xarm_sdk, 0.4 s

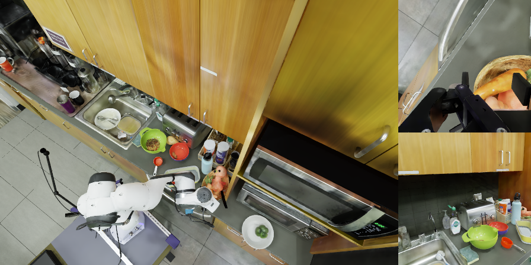R 345 -288 163, 14 11 -98, 72 67 18, 56. Camera 65 -488 1566, 38 32 -87, 63 -77 0
arm.set_servo_cartesian([345.2, -288.5, 163.2, 169.8, 0.9, 132.9])
arm.set_gripper_position(545)

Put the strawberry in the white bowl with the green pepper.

arm.set_servo_cartesian([340.2, -206.2, 163.1, 171.0, 0.4, 168.8])
arm.set_gripper_position(540)
